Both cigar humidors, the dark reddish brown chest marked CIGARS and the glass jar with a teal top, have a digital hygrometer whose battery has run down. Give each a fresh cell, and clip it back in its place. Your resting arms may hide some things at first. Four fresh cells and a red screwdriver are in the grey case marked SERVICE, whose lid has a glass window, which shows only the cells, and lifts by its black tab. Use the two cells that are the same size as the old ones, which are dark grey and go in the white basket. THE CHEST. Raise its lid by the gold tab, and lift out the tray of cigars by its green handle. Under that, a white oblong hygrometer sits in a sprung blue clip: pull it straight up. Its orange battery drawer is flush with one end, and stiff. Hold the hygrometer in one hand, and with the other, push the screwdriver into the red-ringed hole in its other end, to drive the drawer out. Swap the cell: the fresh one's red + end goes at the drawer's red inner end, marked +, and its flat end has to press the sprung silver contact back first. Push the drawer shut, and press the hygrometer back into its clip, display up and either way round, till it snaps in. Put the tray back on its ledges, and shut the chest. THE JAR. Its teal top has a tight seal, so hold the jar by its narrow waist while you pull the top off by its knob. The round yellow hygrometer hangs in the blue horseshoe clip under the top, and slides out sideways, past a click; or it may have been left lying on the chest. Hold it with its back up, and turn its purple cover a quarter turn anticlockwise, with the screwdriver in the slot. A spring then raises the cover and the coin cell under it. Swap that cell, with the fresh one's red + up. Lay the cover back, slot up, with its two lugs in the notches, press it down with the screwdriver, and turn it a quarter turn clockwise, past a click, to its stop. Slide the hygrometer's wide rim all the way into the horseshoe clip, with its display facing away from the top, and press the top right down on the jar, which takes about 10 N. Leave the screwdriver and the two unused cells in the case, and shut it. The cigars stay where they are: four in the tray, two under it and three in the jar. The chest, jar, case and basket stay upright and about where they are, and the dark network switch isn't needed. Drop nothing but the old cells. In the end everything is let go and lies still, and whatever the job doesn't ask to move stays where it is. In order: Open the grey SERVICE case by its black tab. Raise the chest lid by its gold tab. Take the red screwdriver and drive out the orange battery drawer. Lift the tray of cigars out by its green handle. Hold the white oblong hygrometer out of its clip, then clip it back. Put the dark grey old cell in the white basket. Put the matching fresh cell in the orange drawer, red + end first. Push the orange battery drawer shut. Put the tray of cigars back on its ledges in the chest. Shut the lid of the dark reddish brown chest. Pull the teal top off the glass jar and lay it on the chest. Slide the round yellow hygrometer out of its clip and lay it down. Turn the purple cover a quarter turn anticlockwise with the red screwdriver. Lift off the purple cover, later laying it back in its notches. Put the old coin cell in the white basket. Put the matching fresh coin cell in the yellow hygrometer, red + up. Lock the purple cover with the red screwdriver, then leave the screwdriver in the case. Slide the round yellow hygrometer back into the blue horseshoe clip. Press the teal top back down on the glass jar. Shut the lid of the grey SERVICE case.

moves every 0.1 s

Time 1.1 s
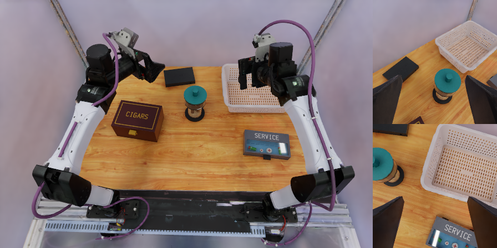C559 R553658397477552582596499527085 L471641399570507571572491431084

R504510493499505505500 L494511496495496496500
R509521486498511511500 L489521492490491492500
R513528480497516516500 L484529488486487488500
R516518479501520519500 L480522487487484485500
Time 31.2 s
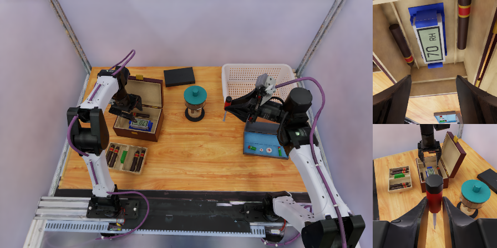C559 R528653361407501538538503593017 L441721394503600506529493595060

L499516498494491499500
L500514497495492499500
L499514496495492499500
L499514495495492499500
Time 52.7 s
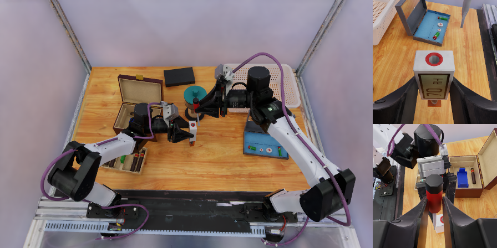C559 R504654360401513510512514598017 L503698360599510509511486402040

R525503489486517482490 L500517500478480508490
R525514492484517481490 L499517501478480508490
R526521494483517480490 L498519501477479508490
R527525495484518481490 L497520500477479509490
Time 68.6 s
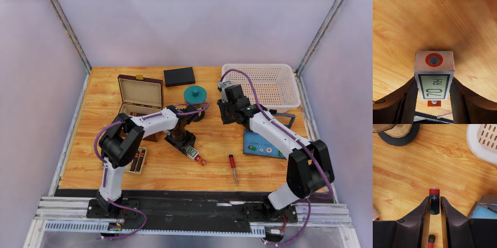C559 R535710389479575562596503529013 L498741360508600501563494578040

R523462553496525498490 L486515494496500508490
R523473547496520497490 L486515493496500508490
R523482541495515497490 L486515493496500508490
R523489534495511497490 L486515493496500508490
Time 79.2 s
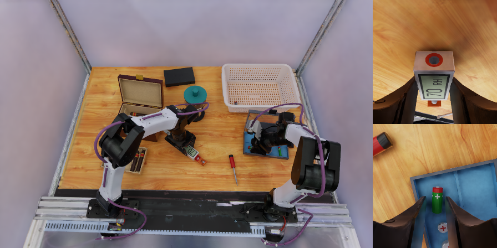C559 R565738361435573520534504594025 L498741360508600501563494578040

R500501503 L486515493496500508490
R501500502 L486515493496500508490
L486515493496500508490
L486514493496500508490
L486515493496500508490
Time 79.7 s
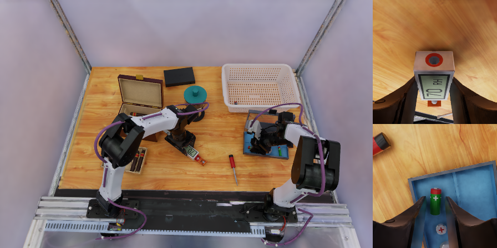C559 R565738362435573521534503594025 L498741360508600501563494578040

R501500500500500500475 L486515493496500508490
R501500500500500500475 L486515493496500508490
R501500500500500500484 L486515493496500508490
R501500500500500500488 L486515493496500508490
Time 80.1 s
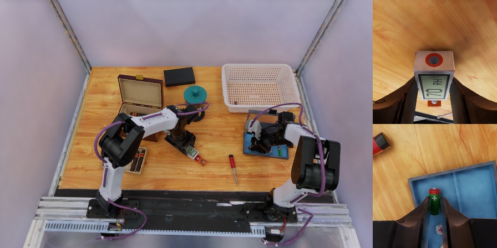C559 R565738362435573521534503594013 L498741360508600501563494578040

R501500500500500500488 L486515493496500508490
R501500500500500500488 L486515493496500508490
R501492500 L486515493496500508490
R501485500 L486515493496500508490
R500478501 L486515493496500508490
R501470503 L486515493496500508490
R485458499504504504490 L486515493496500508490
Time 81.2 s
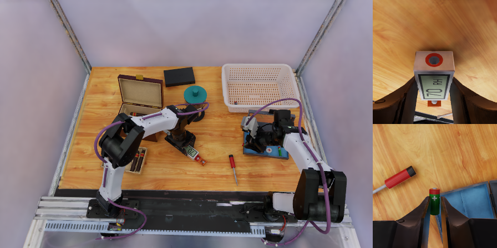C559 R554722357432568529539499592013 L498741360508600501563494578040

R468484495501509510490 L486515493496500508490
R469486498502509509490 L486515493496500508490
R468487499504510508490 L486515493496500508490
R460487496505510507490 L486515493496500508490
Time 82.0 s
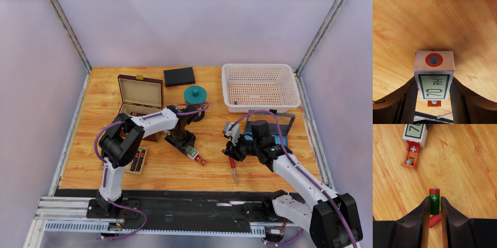C559 R531720349427560534545505589013 L498741360508600501563494578040

R470489507508512507490 L486515493496500508490
R471489512509515508490 L486515493496500508490
R469491515511516510490 L486515493496500508490
R461493511511515511490 L486515493496500508490
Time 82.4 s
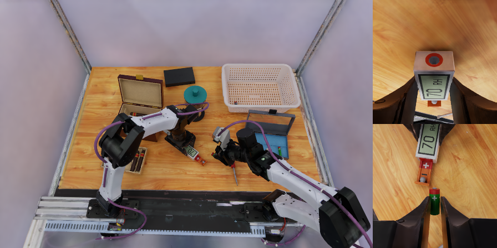C559 R521722346427557539550504587013 L498741360508600501563494578040

R470492512510513509490 L486515493496500508490
R476491519510514510490 L486515493496500508490
R478490522511514511490 L486515493496500508490
R478494518510513511490 L486515493496500508490
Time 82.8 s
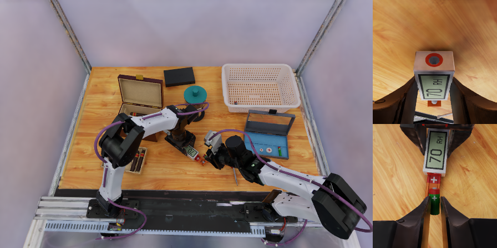C559 R514724346428553545555503584013 L498741360508600501563494578040

R478495514509511510490 L486515493496500508490
R484487516509510510490 L486514493496500508490
R487484517510509510490 L486514493496500508490
R491486516509508510490 L486515494496500508490
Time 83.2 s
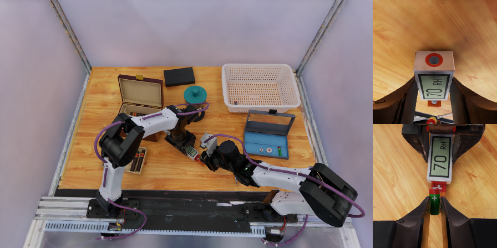C559 R509728347429550549558503581013 L498741360508600501563494578040

R492491513508507508490 L486515493496500508490
R493493512507506507490 L486515493496500508490
R492492511507505507490 L486515493496500508490
R491491511507505508490 L486515493496500508490
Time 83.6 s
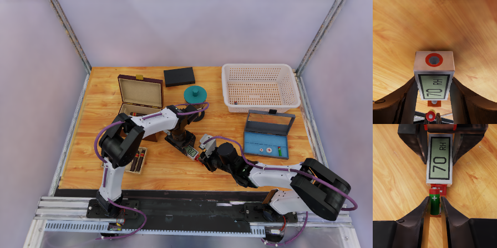C559 R508731347429549551560503580013 L498741360508600501563494578040

R492490510507505508490 L486515493496500508490
R494487510507505507490 L486515493496500508490
R495484510507505507490 L486515493496500508490
R496482510506504507490 L486515493496500508490
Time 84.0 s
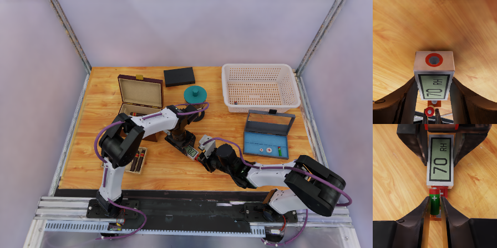C559 R508732348429547552560503580013 L498741360508600501563494578040

R496484509506504506490 L486515493496500508490
R497485508505504505490 L486515493496500508490
R497487508505503505490 L486515493496500508490
R498489506504503504490 L486515493496500508490
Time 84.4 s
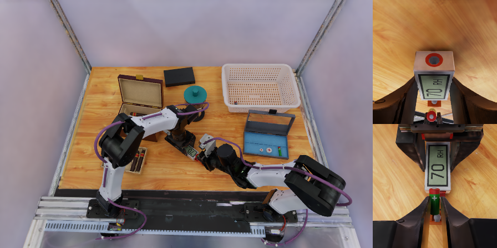C559 R507730349429544555562502578013 L498741360508600501563494578040

R499492504503502503490 L486515493496500508490
R499495502 L486515493496500508490
R499497500 L486515493496500508490
L486515493496500508490
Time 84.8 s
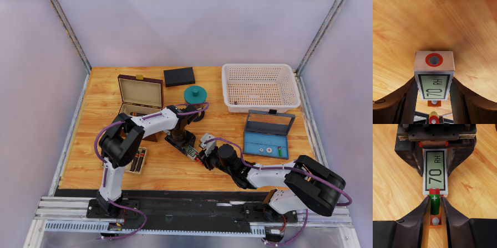C559 R507728350429541558564502577013 L498741360508600501563494578040

L486515493496500508490
L486515493496500508490
L486515493496500508490
L486514493496500508490
L486515493496500508490
R502504499 L486515494496500508490
R504507498 L486515493496500508490
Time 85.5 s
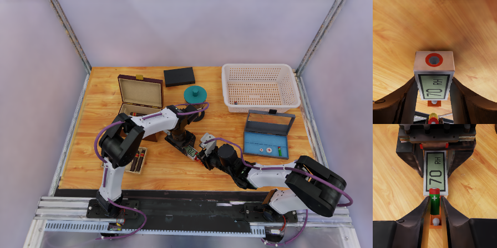C559 R507728350429540558563502577013 L498741360508600501563494578040

R505510498 L486515493496500508490
R505511498 L486515493496500508490
R503511500 L486515493496500508490
R502512501 L486515493496500508490
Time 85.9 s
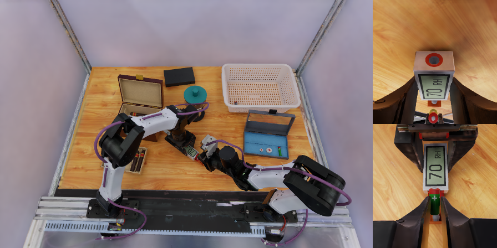C559 R508730349429541558563502577013 L498741360508600501563494578040

R501511501 L486515493496500508490
R501510501 L486514493496500508490
R500510501 L486515493496500508490
R500510501 L486515493496500508490
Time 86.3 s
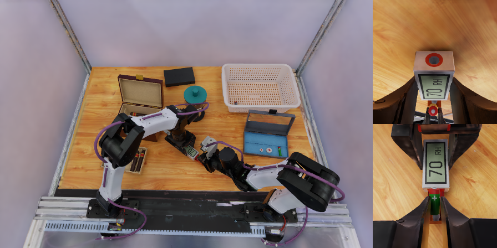C559 R508732349429541557563502577013 L498741360508600501563494578040

R500508501 L486515493496500508490
R501504502 L486515493496500508490
R501502502 L486515493496500508490
R501504501 L486515493496500508490
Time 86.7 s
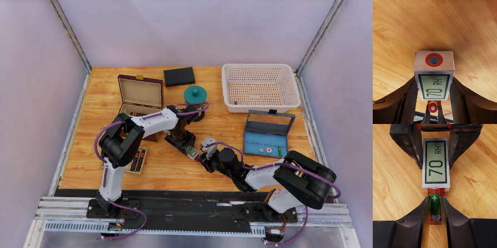C559 R508733349429540558563502577013 L498741360508600501563494578040

R501504500 L486515493496500508490
R501505500 L486515493496500508490
R502504500 L486515493496500508490
R501502501 L486515493496500508490
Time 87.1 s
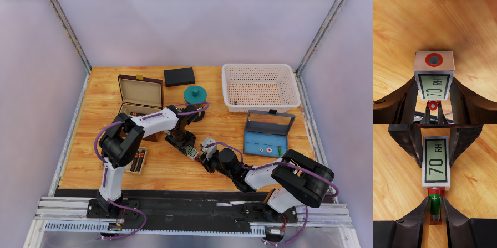C559 R508734349429541557563502577013 L498741360508600501563494578040

L486515493496500508490
L486515493496500508490
L486515493496500508490
R502504498499500498490 L486515493496500508490
R505508496498500497490 L486515493496500508490
R507512494497500496490 L486515493496500508490
R509516492496500494490 L486515493496500508490
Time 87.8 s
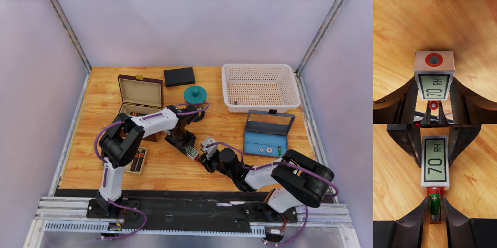C559 R508734349429540557563502577013 L498741360508600501563494578040

R511519491495500493490 L486515493496500508490
R513523489493500492490 L486515493496500508490
R515525488493500491490 L486515493496500508490
R515527487492499490490 L486515493496500508490
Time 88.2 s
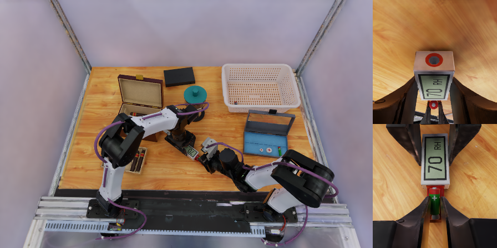C559 R508734349429541557563502577013 L498741360508600501563494578040

R515527488492499490490 L486515493496500508490
R515527488490500487490 L486515493496500508490
R515527487487500484490 L486515493496500508490
R516528487485500481490 L486515493496500508490
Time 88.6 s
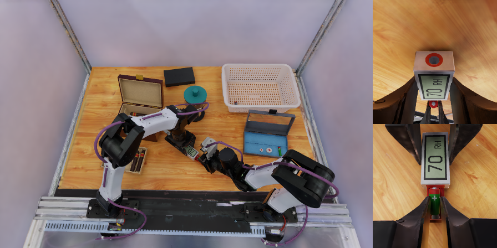C559 R508735349430544556563502577013 L498741360508600501563494578040

R516527487484500479490 L486515493496500508490
R517526486483500479490 L486515493496500508490
R517525486483500478490 L486515493496500508490
R517523486483500479490 L486515493496500508490
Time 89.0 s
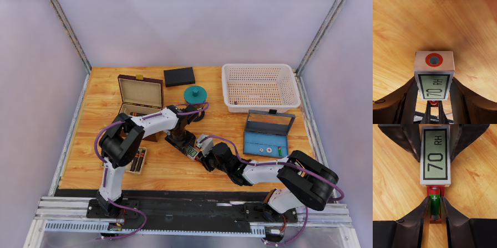C559 R508736349435555552563502577013 L498741360508600501563494578040

R517522486484500479490 L486515493496500508490
R517520486484500479490 L486515493496500508490
R517519486484500479490 L486515493496500508490
R516519487484500479490 L486515493496500508490
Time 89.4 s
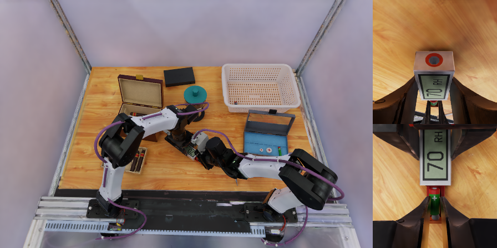C559 R508737349441566547564502577013 L498741360508600501563494578040

R516517487484500479490 L486515493496500508490
R516516487487500483490 L486515493496500508490
R517515486489500486490 L486515493496500508490
R518514486492500489490 L486515494496500508490
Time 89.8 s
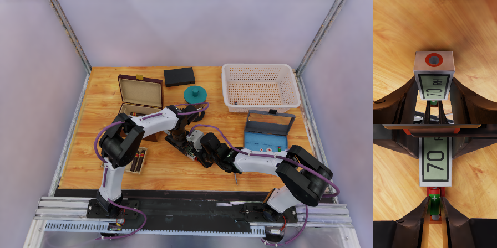C559 R507738350446573542564502577013 L498741360508600501563494578040

R517513486493500490490 L486515493496500508490
R517513487493500490490 L486515493496500509490
R517513486493500490490 L486515494497500509490
R516513487493500490490 L486515494496500509490
R515513487493500491490 L485515494497500509490
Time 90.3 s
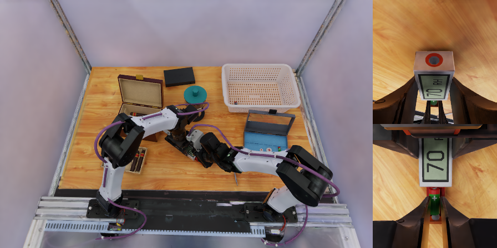C559 R508737349447574542564502577013 L498741360508600501563494578040

R515512488494500492490 L485515494497500509490
R514512488494500492490 L485515495497500509490
R511510490496500494514 L484515495497500509490
R508507493497500496511 L484515495497500509490
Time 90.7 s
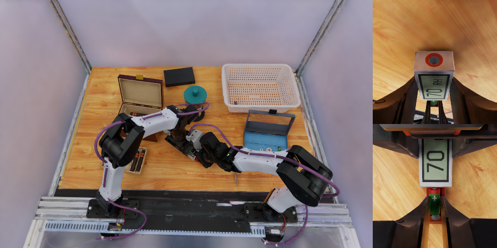C559 R508737349448575541564502577013 L499741359508600500563494578040

R505505495498500497511 L484515495497500509490
R497498502501500501500 L484515495497500509490
R493494505503500503500 L484515495497500509490
R491492508504500505500 L484514495497500509490
R491487507505500505500 L484514495497500509490
R491482507505500506500 L484515495497500509490
R491477507506500507500 L484515495497500509490
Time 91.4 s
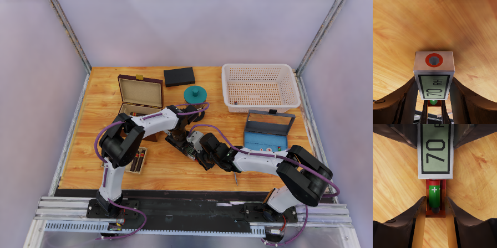C559 R510739348451578539564502577024 L499741359508600500563495578040

R492472507506500508500 L484515495497500509490
R491468506507500508500 L484514495497500509490
R492467506507500508500 L484515495497500509490
R500474499510500512500 L484515495497500509490
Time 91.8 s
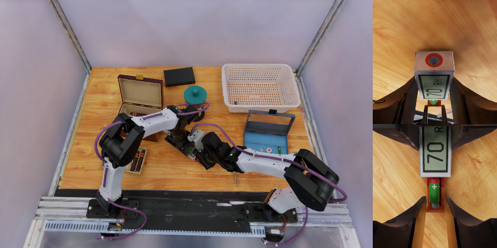C559 R510734347448575541564502577024 L499741359508600500563495578040

R508479493514500516500 L484515495497500509490
R507484493513500515500 L484515495497500509490
R506485494514500516500 L484515495497500509490
R498481501515500518500 L484515495497500509490
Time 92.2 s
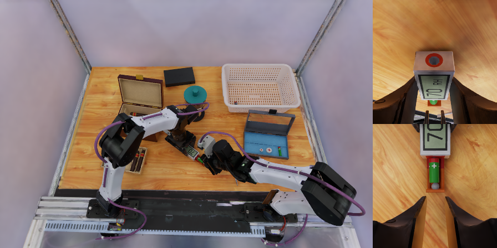C559 R516734343443568545564502577024 L499741359508600500563495578040

R500483499515500518500 L484515495497500509490
R497481502513500515500 L484515495497500509490
R493479505512500514500 L484514495497500509490
R492481505511500513500 L484514495497500509490
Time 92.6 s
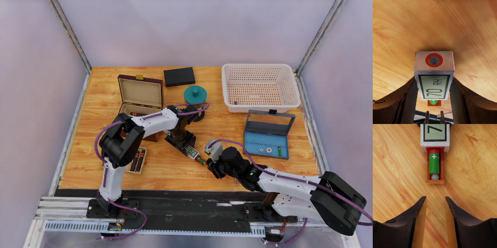C559 R519734341438561549564502577024 L499741359508600500563495578040

R495487502511500512500 L484515495497500509490
R495488502509500511500 L484515495497500509490
R492487505509500510500 L484514495497500509490
R490487507508500510500 L484515495497500509490
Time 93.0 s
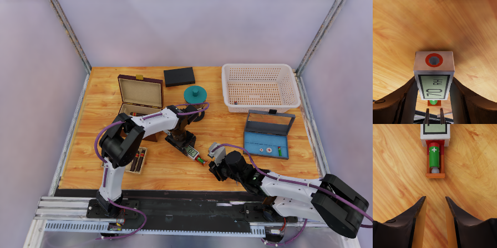C559 R520736339436557551563502577024 L499741359508600500563495578040

R490489507508500509500 L484515495497500509490
R491492506507500508500 L484515495497500509490
R491490505506500507500 L484514495497500509490
R491487506506500507500 L484515495497500509490
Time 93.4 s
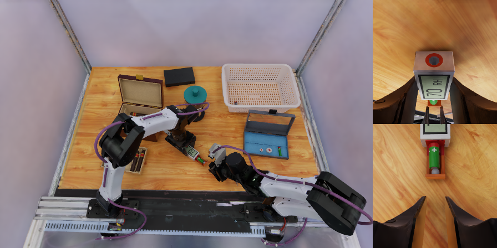C559 R520737339435555552563502577024 L499741359508600500563495578040

R491485506506500507500 L484515495497500509490
R492486505506500507500 L484515495497500509490
R492486505506500506500 L484515495497500509490
R493488505505500506500 L484515495497500509490
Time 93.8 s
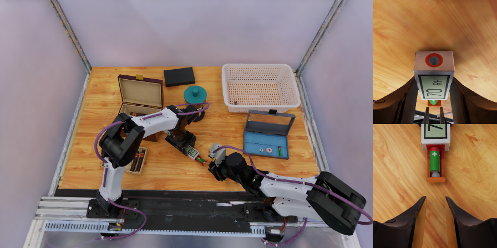C559 R519736340433553553563502578024 L499741359508600500563495578040

R494489504504500505500 L484514495497500509490
R496491504503501504500 L484515495497500509490
R498495502 L484515495497500509490
R499497501 L484514495497500509490
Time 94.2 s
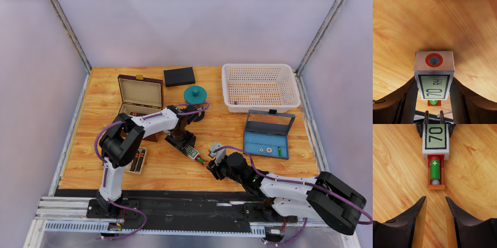C559 R518734341432549555563502577024 L499741359508600500563495578040

L484515495497500509490
L484515495497500509490
L484515495497500509490
L484515495497500509490
R501502499 L484514495497500509490
R500502499 L484515495497500509490
L484515495497500509490
L484515495497500509490
L484515495497500509490
L484514495497500509490
L484514495497500509490
L484515495497500509490
L484514495497500509490
L484515495497500509490
L484515495497500509490
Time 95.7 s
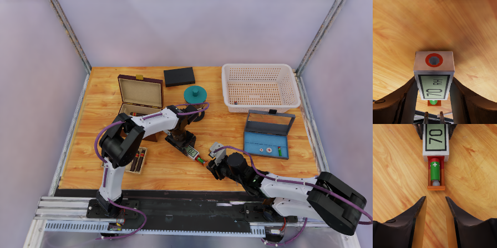C559 R517733341432548555564502577024 L499741359508600500563495578040

R501504500500500499486 L484515495497500509490
R501506501500500499486 L484515495497500509490
R500507502500499500489 L484514495497500509490
R498506503 L484514495497500509490
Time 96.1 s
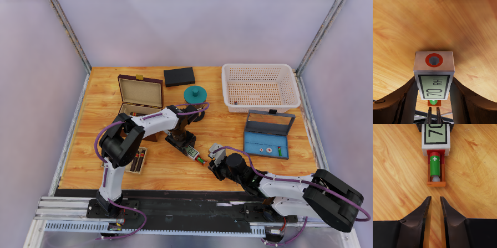C559 R518736341433551554564502577010 L499741359508600500563495578040

R495502506 L484514495497500509490
R492499507503499503500 L484514495497500509490
R488496510503499503500 L484515495497500509490
R485494513503499503500 L484515495497500509490
